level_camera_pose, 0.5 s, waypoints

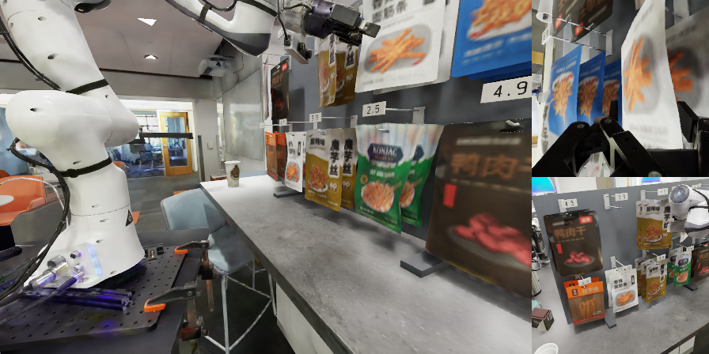R 254 -214 538, 78 47 -41, 46 0 89, 59. Camera 291, -1 19 98, 100 3 0
R563446385578547459546500589059

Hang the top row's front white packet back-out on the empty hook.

R563446385578547459546500589060
